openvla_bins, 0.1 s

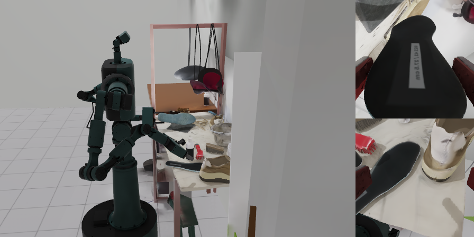R 46 182 1594, 69 48 55, 44 33 -83, 86. L -108 -5 2240, 100 -1 5, -3 -92 40, 67. Camera 855, 0 -94 -34

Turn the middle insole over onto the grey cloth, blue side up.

128 125 137 129 117 124 238 127 128 133 100 125 122 78
